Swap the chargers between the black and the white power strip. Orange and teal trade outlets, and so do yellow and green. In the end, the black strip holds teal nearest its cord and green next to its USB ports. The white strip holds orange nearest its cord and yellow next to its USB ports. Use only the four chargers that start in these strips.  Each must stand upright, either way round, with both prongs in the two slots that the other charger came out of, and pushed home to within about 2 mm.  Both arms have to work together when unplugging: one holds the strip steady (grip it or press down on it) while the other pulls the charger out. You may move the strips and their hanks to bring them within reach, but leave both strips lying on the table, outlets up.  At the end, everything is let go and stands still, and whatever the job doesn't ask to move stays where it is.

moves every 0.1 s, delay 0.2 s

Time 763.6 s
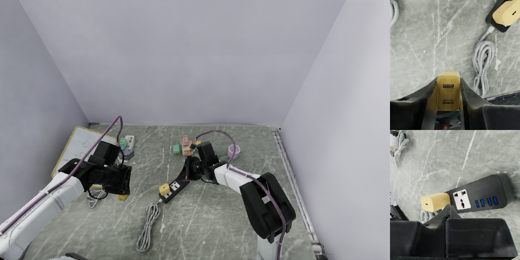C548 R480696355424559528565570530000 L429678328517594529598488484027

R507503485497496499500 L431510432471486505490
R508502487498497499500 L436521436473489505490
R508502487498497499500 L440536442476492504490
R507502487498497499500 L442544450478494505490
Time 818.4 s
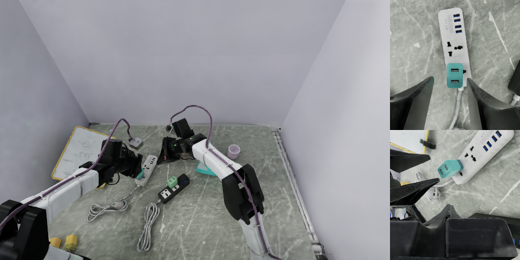C548 R459682367422561516562570536000 L438689367532570563588501453048

R461529523505503503500 L503504495497501499500
R467522518504503502500 L503504495497501499500
R473517515503503502500 L503504495497501499500
R484512508501503500500 L503504495497501499500
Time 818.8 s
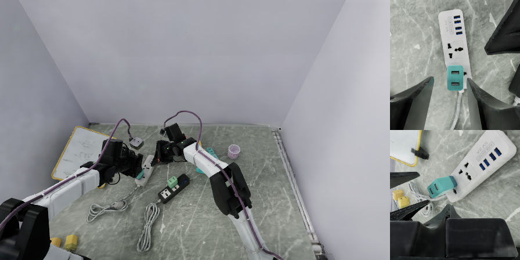C548 R449694373422560517561570537000 L438689367532570564588502453048

R491509505499503499500 L502504495497501499500
R494506504499503499500 L502504495497501499500
R494506503500503499500 L502503496497501499500
R494507503499503499500 L502503496
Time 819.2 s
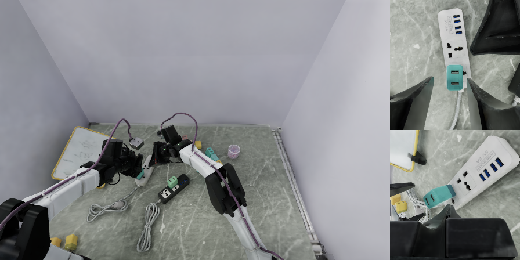C548 R447696373422560517561570537000 L438690367533570563588501453048

R495508503499503498500 L502502497
R494508502 L502502498
R495508502 L502502498
R494507502 L502501498
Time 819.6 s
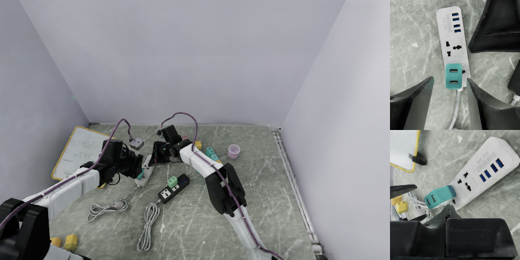C548 R447695374422560517561570536000 L438690366533571562588501453048

R494507502 L502501498
R494507502 L502501498
R494507502 L502501498
R494507502 L502501499
R494507502 L502501499
R495507502
R495507501
R496507501
R496507501
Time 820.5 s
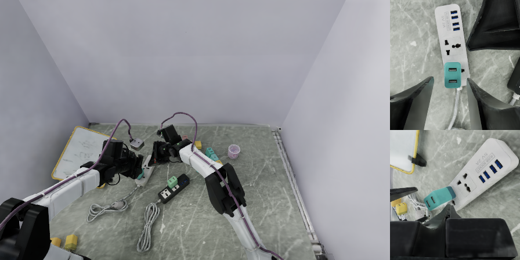C548 R447695374422560518562570536000 L438691366533572561588500452048

R496507500
R496507500
R496507500
R496507500 L500498501
R496507500 L500498501
R496507500 L500498501
R496507500 L500498501
R496506500 L500498501
R497504500 L500498501
L500498502
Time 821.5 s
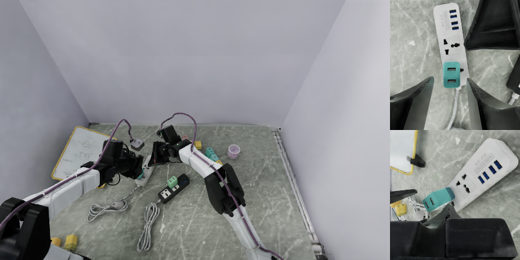C548 R446697374423561518563570535000 L438691365534572561588499452048

R500498501 L500498501
R500498502 L500498501
R500497502 L500498501
R501498502 L500498501
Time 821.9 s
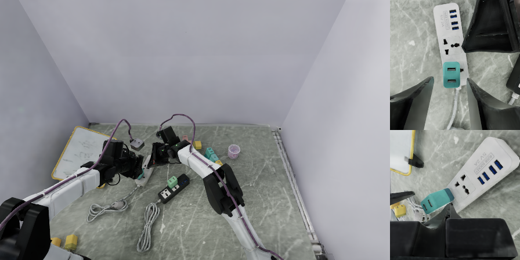C548 R446698374423561518563569534000 L438691365534572561588499452048

R501499501 L500498501
L500498501
L500498501
R499502500 L500501502
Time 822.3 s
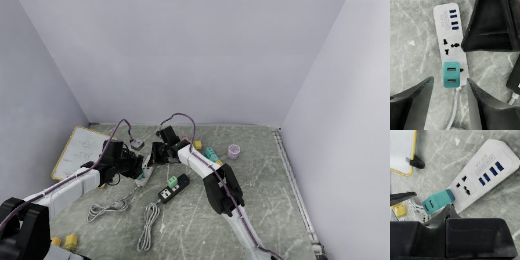C548 R445697374423561519563569534000 L438691365534572561588499452048

R497504500 L501504503
R491509500 L502511505501499500500
R486513499 L504517508501498500500
R485517499 L504522508
R487518498 L502525507501497500500
R492517501 L498524504501497501500
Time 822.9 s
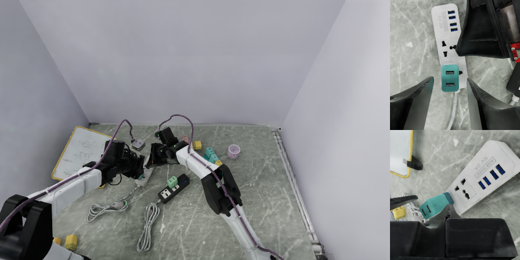C548 R443700374423562518564569534000 L440693366534572560588498452048

R495514505503500503500 L497521503502497501500
R499514506503500502500 L496516503502497501500
R502519503502501501500 L497512502502498501500
R510533497497501495500 L497508502502498501500
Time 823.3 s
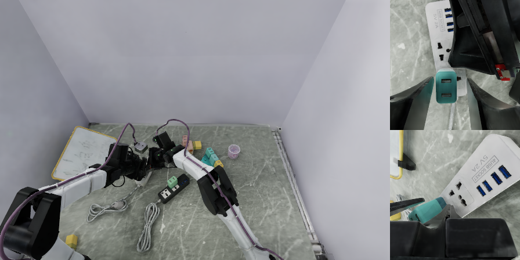C548 R440706373423562517564569534000 L441700367534572560588497453048

R516544492494502491500 L496507501
R525560484490502484500 L496507500
R533575478486503479500 L495508499
R541588472483503475500 L495508499
